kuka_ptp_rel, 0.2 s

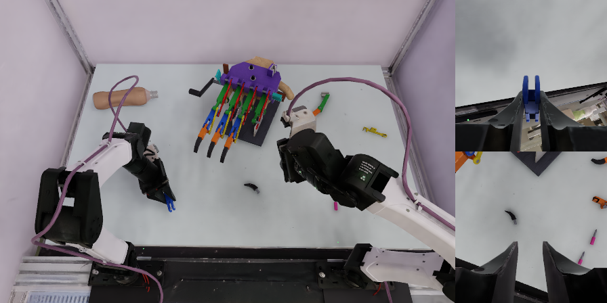R joints 54 63 69 -50 25 21, 215 -113 255, 73 28 -62, 37 -93 2, 28. L joints -5 89 51 -53 21 -28, 203 208 56, -4 -37 -93, 38 -86 33, 15. Camera -174 18 958, 51 2 -86, 2 -100 -1

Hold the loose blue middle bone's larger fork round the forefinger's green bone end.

R: PTP_REL {A1 9.78, A2 3.96, A3 1.27, A4 1.33, A5 4.59, A6 3.67}
R: GRIP(28.9)
L: PTP_REL {A1 4.14, A2 1.36, A3 0.15, A4 -2.32, A5 6.80, A6 -7.14}
L: GRIP(0.0)
